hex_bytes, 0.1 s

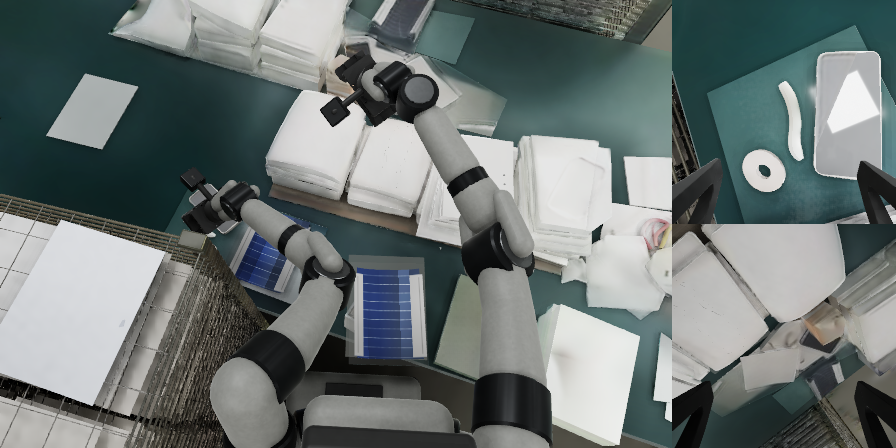R 51 821 629, -15 91 39, -60 -39 70, 89. L -328 1079 477, -53 81 25, 65 20 73, 85. Camera 1212, 0 92 39, 100 0 0

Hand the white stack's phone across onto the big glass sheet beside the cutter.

done
